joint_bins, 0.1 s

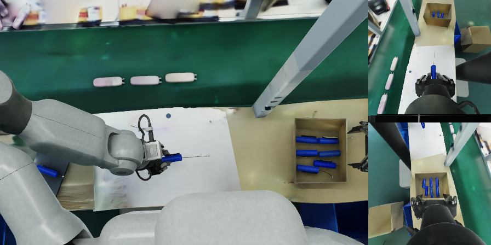R joints 30 -23 -81 108 10 1 -72, 228 -464 147, 3 28 -96, 99 -10 0, 89. L joints 138 62 -60 -129 -83 20 -19, 227 45 99, 4 -37 -93, -99 -12 0, 22. Camera 113 7 1321, 18 -1 -98, -4 -100 0

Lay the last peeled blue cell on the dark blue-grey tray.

128 128 128 128 128 128 128 255 128 128 128 128 128 128 128 0
